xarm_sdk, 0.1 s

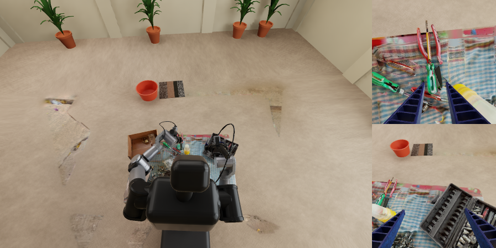R 442 -218 247, 81 13 -57, 16 -99 0, 103. L 517 70 103, 41 -20 -89, -10 -98 17, 39. Camera -99 -11 1308, 56 1 -83, 2 -100 0
right.set_servo_cartesian([442.1, -217.6, 246.6, -179.7, -55.6, 8.7])
right.set_gripper_position(850)
left.set_servo_cartesian([517.3, 70.1, 102.7, 168.9, -24.8, -1.2])
left.set_gripper_position(318)

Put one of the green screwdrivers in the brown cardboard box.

left.set_servo_cartesian([515.1, 71.1, 81.8, 169.0, -24.7, -1.3])
left.set_gripper_position(279)
